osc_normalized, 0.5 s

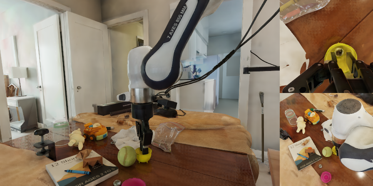R 496 143 42, -1 -1 -100, -77 64 1, 25. Camera 200 554 297, 60 -80 -11, -80 -60 -3

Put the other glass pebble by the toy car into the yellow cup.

[0.284, -0.039, 0.225, -0.007, -0.002, 0.030, 0.25]
